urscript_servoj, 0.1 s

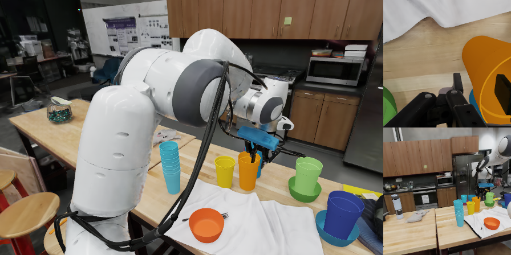R joints -32 19 19 -107 -1 124 -1, 609 -129 142, -1 10 -100, 21 97 10, 38. Camera -131 -300 660, 76 48 -43, 51 -86 -5
servoj([-0.5518, 0.3261, 0.3391, -1.8627, -0.0109, 2.1719, -0.0250])
rq_move(144)

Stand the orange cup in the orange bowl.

servoj([-0.5488, 0.3310, 0.3361, -1.8767, -0.0170, 2.2102, -0.0165])
rq_move(254)
